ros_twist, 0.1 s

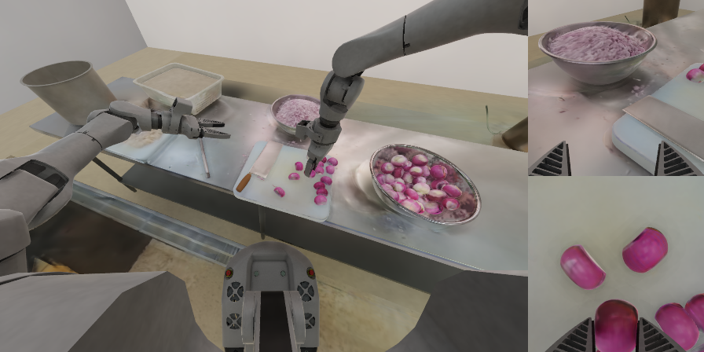R 463 -164 86, 0 0 -100, 76 -65 0, 35. L 637 204 158, 38 -80 -47, -91 -42 0, 75. Base. Head 0 54. Camera 50 26 626, 58 0 -81, 0 -100 -1

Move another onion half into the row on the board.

right_twist: {linear: {x: 0.113, y: 0.037, z: 0.000}, angular: {x: 0.06, y: -0.10, z: 0.19}}
right_gripper: {position: 0.030}
left_twist: {linear: {x: 0.000, y: 0.000, z: 0.000}, angular: {x: 0.00, y: 0.00, z: 0.00}}
left_gripper: {position: 0.075}
cmd_vel: {linear: {x: 0.000, y: 0.000}, angular: {z: 0.00}}
head: {pan: 0.00, tilt: 0.00}
